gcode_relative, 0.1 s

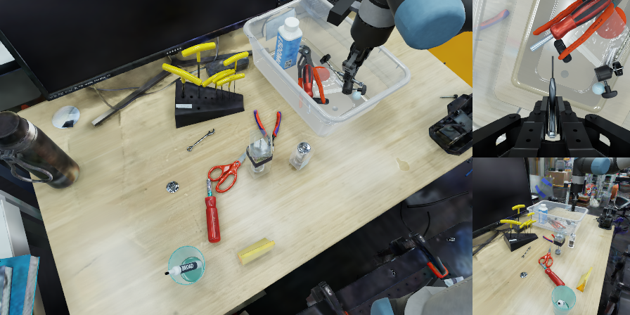R 508 -215 174, 0 0 -100, 21 -98 0, 7. Camera 292 305 715, 35 -29 -89, -64 -77 -1

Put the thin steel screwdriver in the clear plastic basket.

G91 G1 X0.0 Y-8.8 Z-25.0 A0.0 B0.0 C0.0 S0.5
